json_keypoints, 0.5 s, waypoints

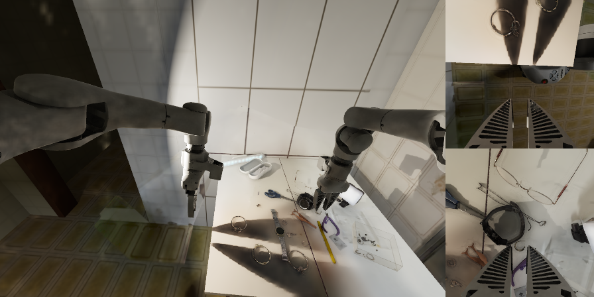R 550 -389 38, 0 0 -100, 5 -100 0, 29. L 482 135 98, -22 10 -97, -97 2 23, 29. Base. Camera 48 26 648, 84 0 -54, 0 -100 1
{"right": {"points": [550.7, -389.5, 157.7, 549.3, -364.9, 37.8, 551.6, -413.5, 37.6]}, "left": {"points": [508.6, 122.4, 214.1, 457.9, 135.3, 103.3, 505.3, 134.3, 92.2]}, "base": [0.0, 0.0, 0.000]}

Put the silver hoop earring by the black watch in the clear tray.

{"right": {"points": [549.9, -386.8, 139.8, 546.8, -361.3, 20.0, 553.7, -410.3, 19.6]}, "left": {"points": [508.4, 123.2, 213.6, 457.3, 136.4, 103.0, 505.3, 135.6, 91.7]}, "base": [-0.4, 0.3, -0.001]}
